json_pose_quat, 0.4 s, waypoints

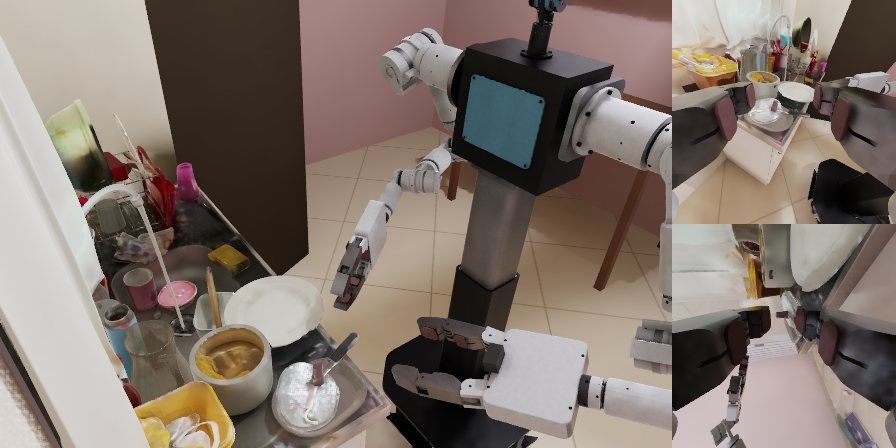R 523 -32 107, 82 51 -25, -24 -9 -97, 49. L 569 271 238, 39 -88 -28, -89 -44 13, 101. Base. Camera 1034 709 945, -46 -68 -56, -83 56 0
{"right": {"position": [0.523, -0.032, 0.107], "rotation": [0.541, -0.681, 0.404, -0.284], "gripper": 0.049}, "left": {"position": [0.569, 0.271, 0.238], "rotation": [0.362, 0.698, -0.388, 0.480], "gripper": 0.101}, "base": [0.000, 0.000, 0.000]}

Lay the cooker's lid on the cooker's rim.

{"right": {"position": [0.493, 0.027, 0.048], "rotation": [0.499, -0.707, 0.409, -0.289], "gripper": 0.048}, "left": {"rotation": [0.363, 0.698, -0.387, 0.481]}}
